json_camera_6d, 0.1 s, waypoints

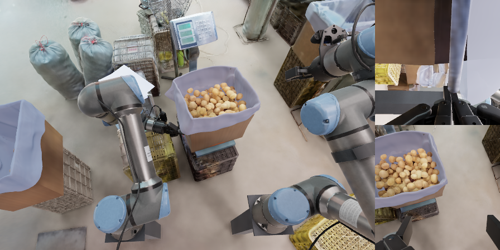R 382 -157 717, -2 2 100, 100 -4 2, 88. L -26 44 1204, 95 21 -21, -6 -56 -83, 2. Camera 1754, -3 -50 -87
{"right": {"position": [0.382, -0.157, 0.717], "rotation": [-0.045, -0.999, 0.019, 0.999, -0.045, 0.016], "gripper": 0.088}, "left": {"position": [-0.026, 0.044, 1.204], "rotation": [0.295, -0.802, 0.520, -0.061, -0.558, -0.827], "gripper": 0.002}}

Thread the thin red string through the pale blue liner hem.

{"right": {"position": [0.382, -0.157, 0.717], "rotation": [-0.045, -0.999, 0.019, 0.999, -0.045, 0.016], "gripper": 0.088}, "left": {"position": [-0.025, 0.044, 1.206], "rotation": [0.301, -0.795, 0.527, -0.064, -0.568, -0.820], "gripper": 0.000}}
